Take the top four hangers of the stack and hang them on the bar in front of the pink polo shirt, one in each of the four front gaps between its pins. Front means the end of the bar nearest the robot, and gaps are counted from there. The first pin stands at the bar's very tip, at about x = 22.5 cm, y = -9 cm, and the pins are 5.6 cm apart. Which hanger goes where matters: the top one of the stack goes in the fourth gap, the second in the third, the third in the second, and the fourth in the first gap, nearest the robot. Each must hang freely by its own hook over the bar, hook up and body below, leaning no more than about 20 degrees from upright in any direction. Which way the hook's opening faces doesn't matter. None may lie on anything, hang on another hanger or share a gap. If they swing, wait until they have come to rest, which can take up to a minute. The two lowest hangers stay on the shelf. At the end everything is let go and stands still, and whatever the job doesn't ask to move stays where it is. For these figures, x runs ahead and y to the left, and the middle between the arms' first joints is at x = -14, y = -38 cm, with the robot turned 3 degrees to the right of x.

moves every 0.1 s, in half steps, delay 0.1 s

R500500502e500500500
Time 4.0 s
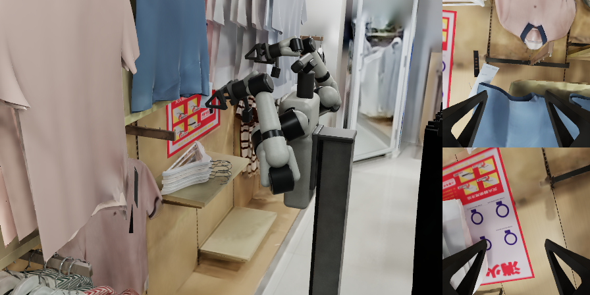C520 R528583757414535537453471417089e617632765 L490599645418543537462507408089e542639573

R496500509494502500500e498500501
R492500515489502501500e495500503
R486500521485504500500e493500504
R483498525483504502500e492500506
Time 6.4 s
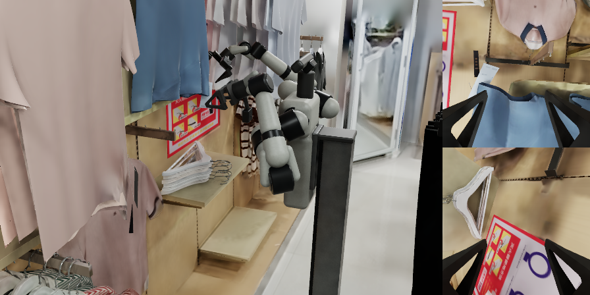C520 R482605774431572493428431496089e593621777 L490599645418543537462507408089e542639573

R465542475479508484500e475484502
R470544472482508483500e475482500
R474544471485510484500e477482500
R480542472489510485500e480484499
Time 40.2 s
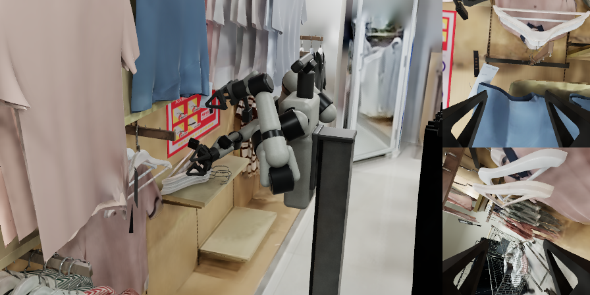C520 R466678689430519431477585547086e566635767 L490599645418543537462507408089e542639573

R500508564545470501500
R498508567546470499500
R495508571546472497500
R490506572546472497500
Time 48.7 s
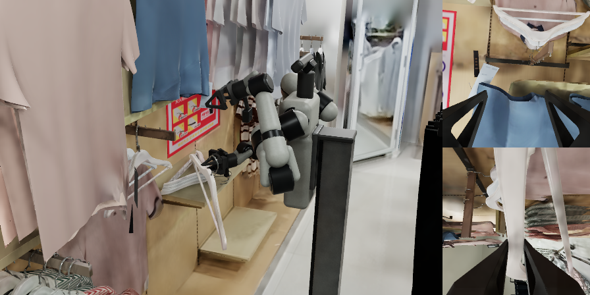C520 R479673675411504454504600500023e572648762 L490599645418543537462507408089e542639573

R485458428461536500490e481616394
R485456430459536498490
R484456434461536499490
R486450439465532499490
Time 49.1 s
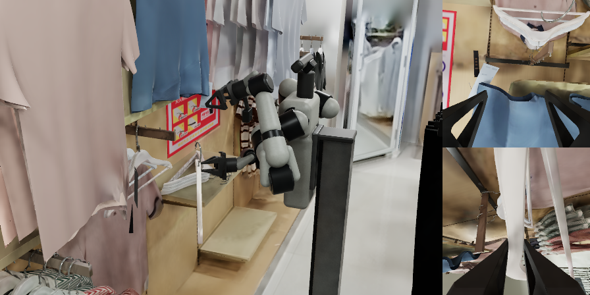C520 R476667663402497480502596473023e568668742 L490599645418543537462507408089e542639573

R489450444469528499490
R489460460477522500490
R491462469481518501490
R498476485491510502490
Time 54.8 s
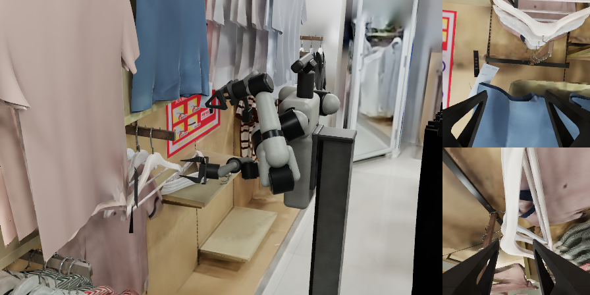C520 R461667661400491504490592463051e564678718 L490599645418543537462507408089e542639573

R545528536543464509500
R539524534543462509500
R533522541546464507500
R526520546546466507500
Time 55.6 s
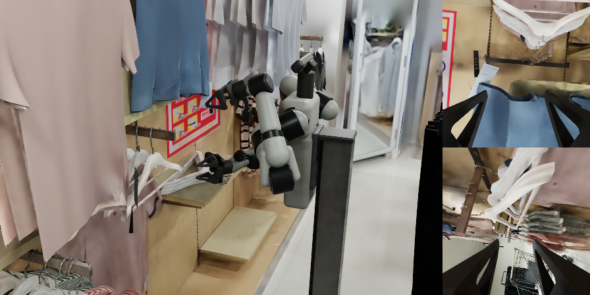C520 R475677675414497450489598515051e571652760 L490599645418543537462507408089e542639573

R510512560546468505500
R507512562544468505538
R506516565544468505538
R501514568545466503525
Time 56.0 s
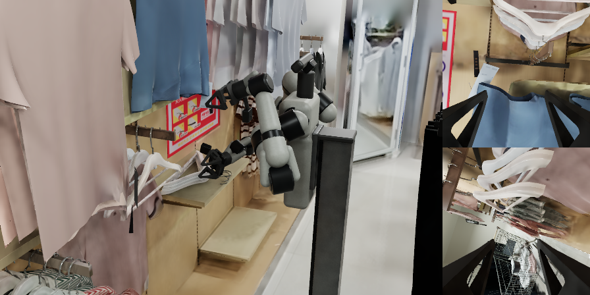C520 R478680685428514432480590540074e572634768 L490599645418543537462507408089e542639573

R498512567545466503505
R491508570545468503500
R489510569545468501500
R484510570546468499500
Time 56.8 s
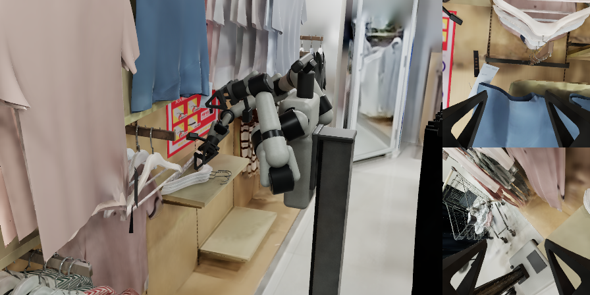C520 R474687715463563432457554573089e564613769 L490599645418543537462507408089e542639573

R472504553543470492500
R467498548543470492500
R467500548546470491500
R470504546546472489500
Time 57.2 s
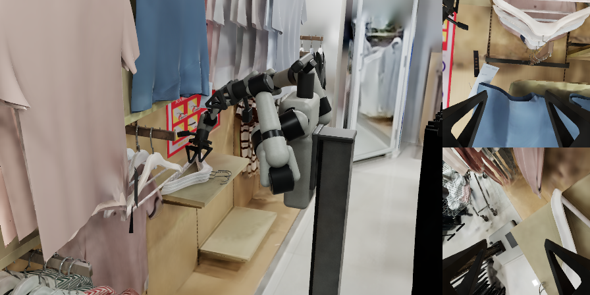C520 R469689730479584450446533577089e554608764 L490599645418543537462507408089e542639573

R472504545546472489500
R472504545547474487500
R472506545547476487500
R469512542547476487500
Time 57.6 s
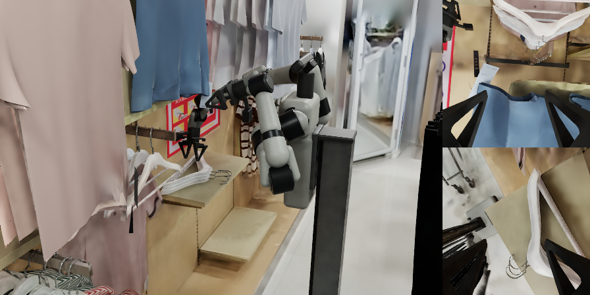C520 R465691744494597478435512575089e544603754 L490599645418543537462507408089e542639573

R471518542547476485500
R477528527539480485500
R481536512530484489500
R485536494516490494500
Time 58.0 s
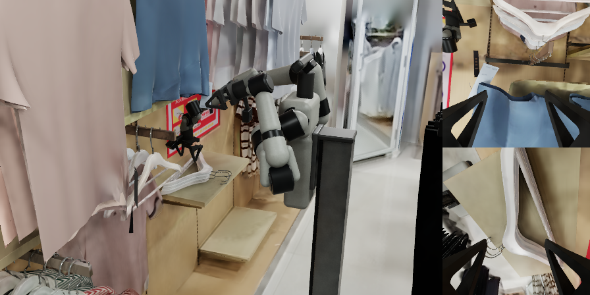C520 R460695755504600509427496568089e534605743 L490599645418543537462507408089e542639573

R496542483503494495500
R500524484
R497510487
R495502486
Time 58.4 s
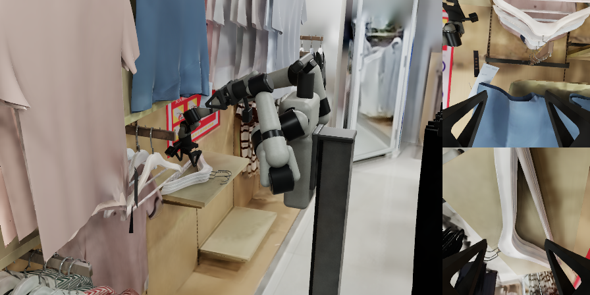C520 R460701755507599513426496567089e531609740 L490599645418543537462507408089e542639573

R495500488
R495500486
R495500486
R497500489
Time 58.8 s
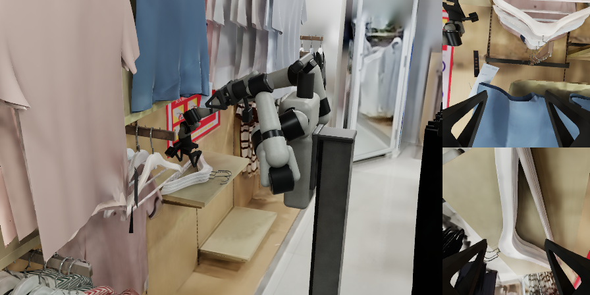C520 R460701755507599513425496567089e531609739 L490599645418543537462507408089e542639573

R500500494
hold
hold
R507524496502502500460
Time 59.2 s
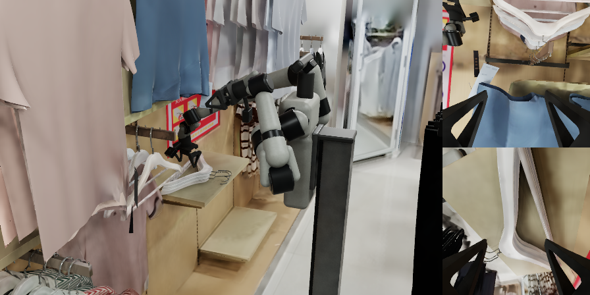C520 R460701754507599513425496566089e531609739 L490599645418543537462507408089e542639573

R515548491503504503460
R514564487501504502467
R517568484498504500488
R504548493
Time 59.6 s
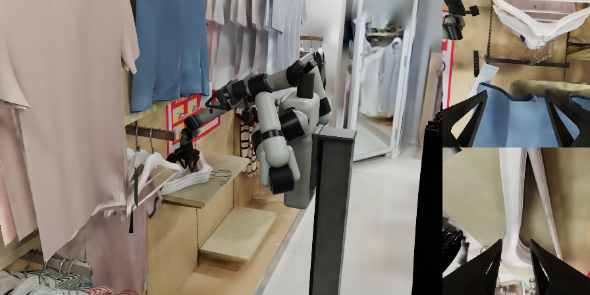C520 R462710753506599515426495567042e531613739 L490599645418543537462507408089e542639573

R498534500
R495520503
R496514499
R494506499
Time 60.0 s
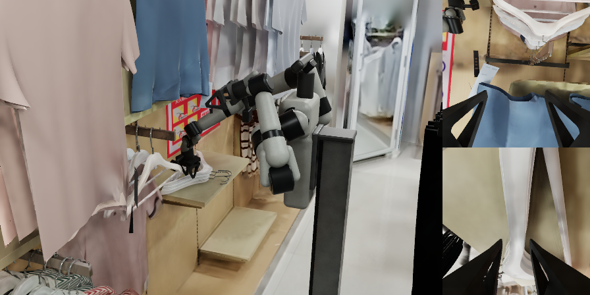C520 R463716752507599514427495568041e530618738 L490599645418543537462507408089e542639573

R496506501
R495502503501500502460
R498500501501500502460
R498500501501500502473
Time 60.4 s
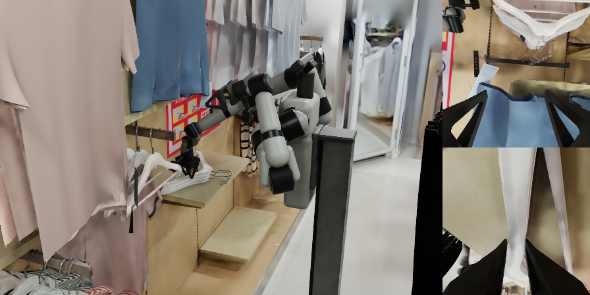C520 R462717752506599514427495568025e529619737 L490599645418543537462507408089e542639573

R499500506501502502478
R499500504502502500478
R500500502500502500478
hold
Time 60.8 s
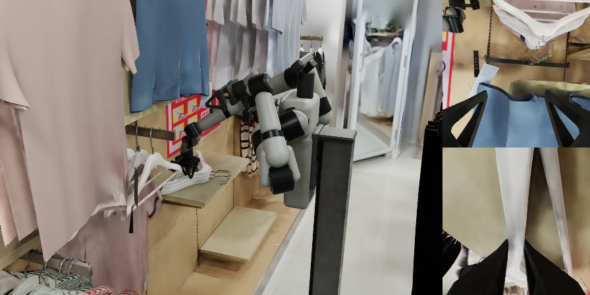C520 R462717752505599515427494568022e529618737 L490599645418543537462507408089e542639573

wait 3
R502488499
R502474499
R510452494498504501490
R516432508498510501490
R535420509496522499490
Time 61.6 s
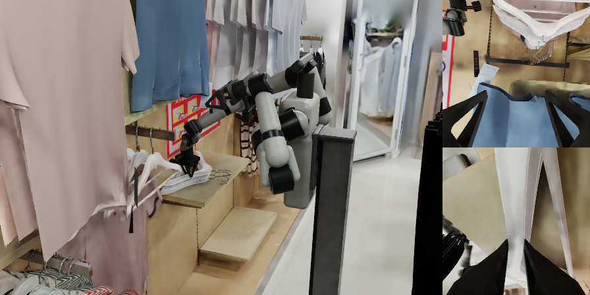C520 R463712747506599511427497569022e531615739 L490599645418543537462507408089e542639573

R550418498490530498490
R566424484483536496490
R573426481481538495490
R577434482477540492490
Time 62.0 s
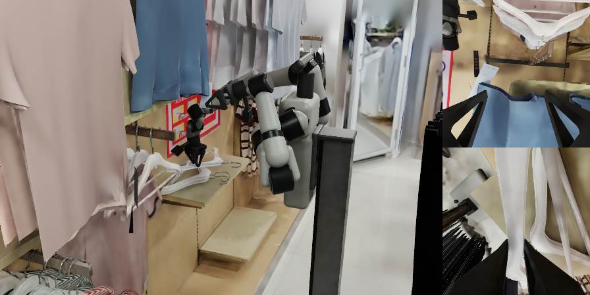C520 R473697741510599499443507582022e537606748 L490599645418543537462507408089e542639573

R575438480475540492490
R566446473470538497490
R564458467466536498490
R554474464461534500490
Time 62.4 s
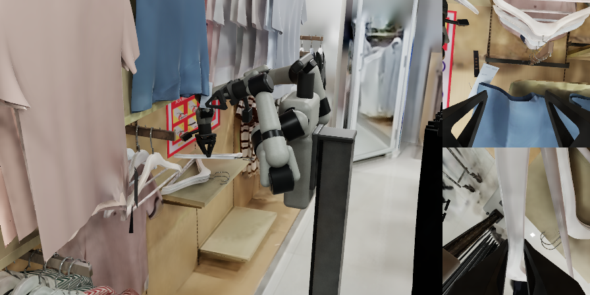C520 R485683732510596475465527590022e548603759 L490599645418543537462507408089e542639573

R538478462459532506490e566476533
R526488455460530511490e563482528
R517494455462530513490
R504494451461532515490
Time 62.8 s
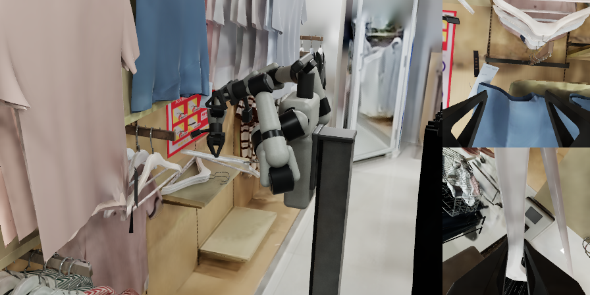C520 R492680720497584446481552583022e560602766 L490599645418543537462507408089e542639573

R508504452462532513490
R506512450462534513490
R501508447462534513490
R495504447462536513490
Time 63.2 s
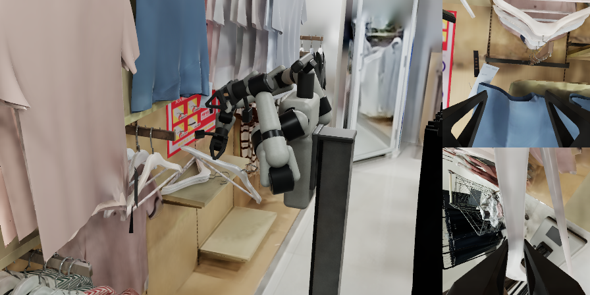C520 R490680708474565429490571569022e569606770 L490599645418543537462507408089e542639573

R491502444462536513490
R490498440462536511490
R489496437462536511490
R487492437461538509490
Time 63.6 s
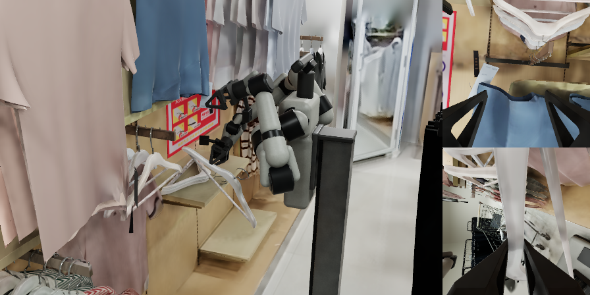C520 R487679696449542425496586551022e574615771 L490599645418543537462507408089e542639573

R487492437461538507490
R486486431461536507490e503592488
R488478425459536508490e499604479
R488478431462536505490
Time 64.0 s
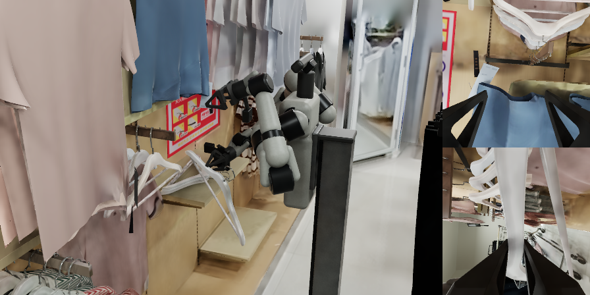C520 R483678685427519435502596527022e574629770 L490599645418543537462507408089e542639573

R488478433462536503490
R486468431462536503490
R486462431460536502490
R488462431461534500490
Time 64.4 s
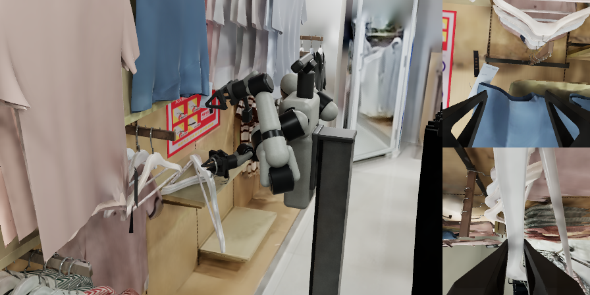C520 R479674674411503455503600502022e572650761 L490599645418543537462507408089e542639573

R485458435461536499490
R485458435461536499490e481600378
R486454433459536498490e483590362
R488456439464532497490
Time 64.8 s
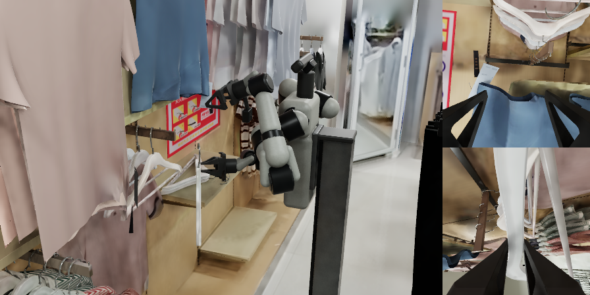C520 R476667662402496481501597475022e568669741 L490599645418543537462507408089e542639573

R491456446468528496490
R493462463476522498490
R495466472482518500490
R500480485491510502490
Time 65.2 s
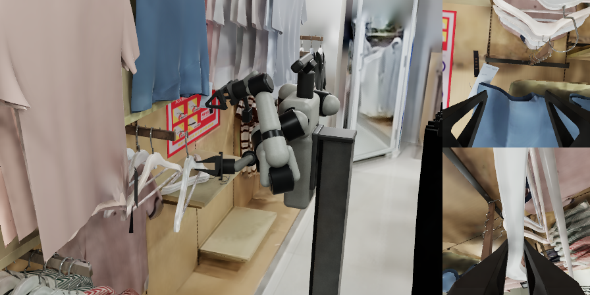C520 R474662654400498500498590457022e565678720 L490599645418543537462507408089e542639573

R502486492
R502492500
R502490500
R502490500
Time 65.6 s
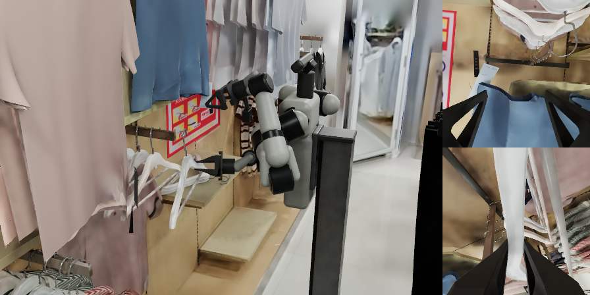C520 R474661652400499503498589455022e564679715 L490599645418543537462507408089e542639573

R500490500
R500496500
R500496500
hold
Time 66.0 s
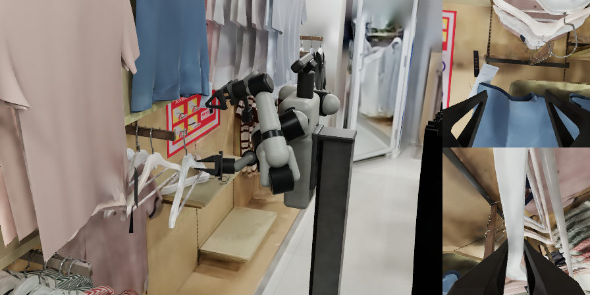C520 R474660652400498503497589455022e564679715 L490599645418543537462507408089e542639573

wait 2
R486498507498504500490
R474496514498506500490
R462496519498510500490
R459502516498512500490
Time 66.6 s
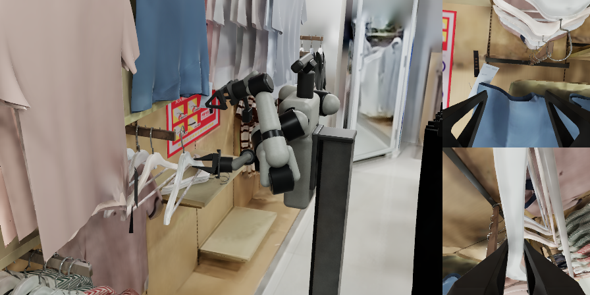C520 R471659654400497506494589455022e563678714 L490599645418543537462507408089e542639573

R457504514499512498490
R457504514499510498490
R466508512497508497490e498504477
R474514512496506499490e507506479
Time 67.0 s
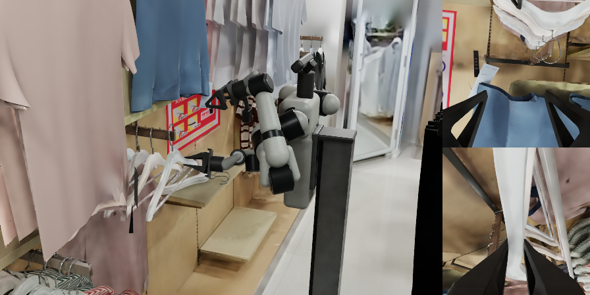C520 R463659657401496514490589455022e560678710 L490599645418543537462507408089e542639573

R488524505499504498490
R495530505500504498490
R498526501499504498490
R500522502
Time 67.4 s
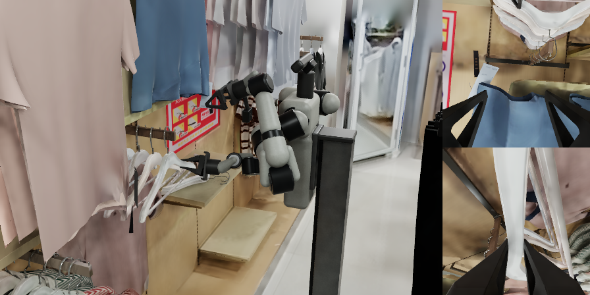C520 R461662659402496517489589455022e562679707 L490599645418543537462507408089e542639573

R500516500
R498512501
R498512501
R500510502
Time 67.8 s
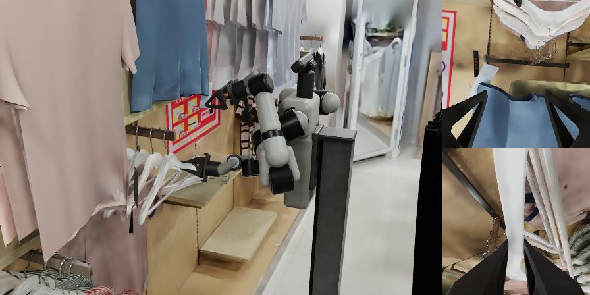C520 R461663659402496518488588455022e563680706 L490599645418543537462507408089e542639573

R500510500
R500510500
R500508500
R500506502
R500506500
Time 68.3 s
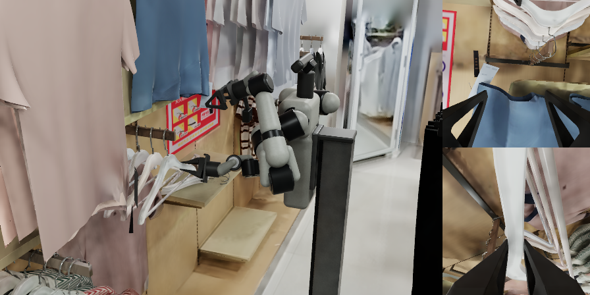C520 R460664659402497518489588454022e563680706 L490599645418543537462507408089e542639573

hold
hold
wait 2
R500500500500500500530
R500500500500500500530
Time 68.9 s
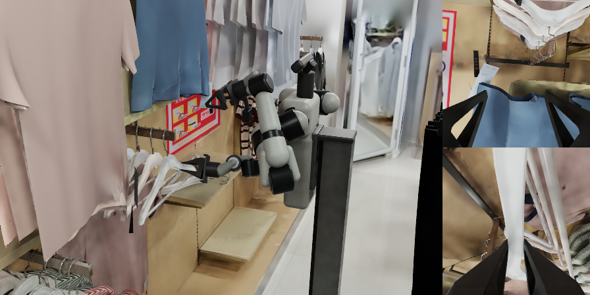C520 R460664659402497518489588454024e563680706 L490599645418543537462507408089e542639573

R500500500500500500526
R500500500500500500507
hold
hold
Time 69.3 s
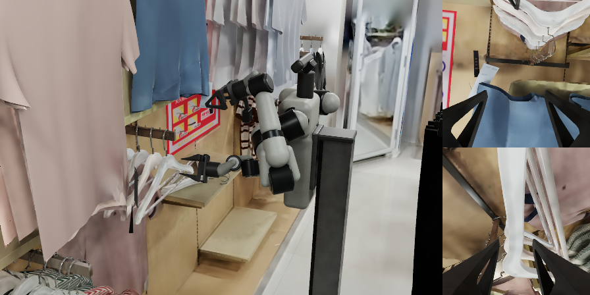C520 R460664659402497518489588454051e563680706 L490599645418543537462507408089e542639573

hold
R511500497
R522500493
R540502487500496500500
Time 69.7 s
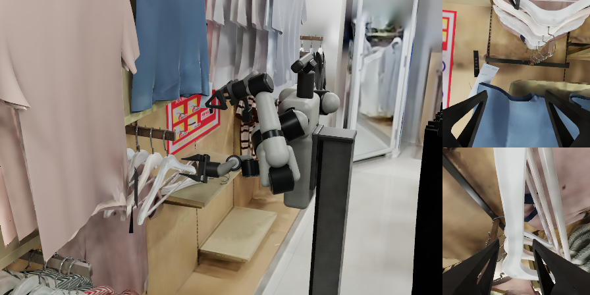C520 R461664658402497518489588454051e563680706 L490599645418543537462507408089e542639573

R530502495e513502516 Le500500500
R512504501e498498516 Le500500500
R521504497502496500500
R521500499e501498519 Le500500500
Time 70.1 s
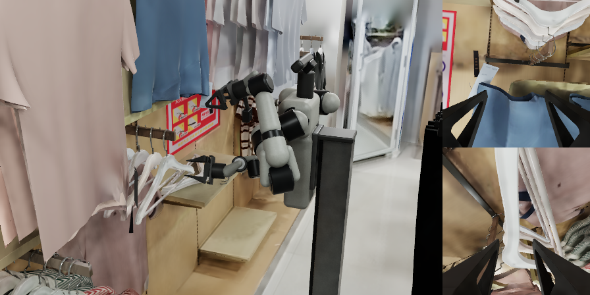C520 R466665656401497516490588453051e565680707 L490599645418543537462507408089e542639573

R526504496502494499500
R527504499500494498500
R523502498500494500500
R515506498
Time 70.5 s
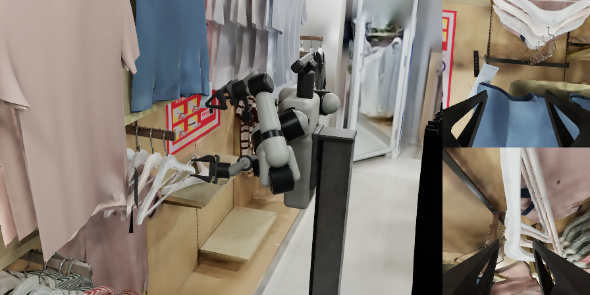C520 R471665655401497512491588453051e566680711 L490599645418543537462507408089e542639573

R508504500
R504500501
hold
hold
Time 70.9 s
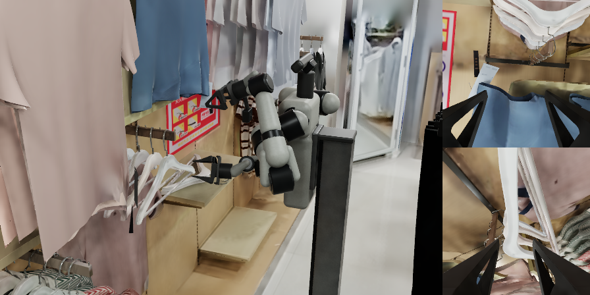C520 R472665655401497511492588453051e567680712 L490599645418543537462507408089e542639573

hold
hold
hold
hold
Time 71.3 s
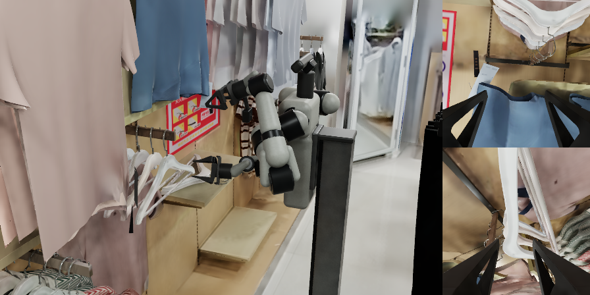C520 R472665655401497511492588453051e567680712 L490599645418543537462507408089e542639573

hold
hold
hold
hold
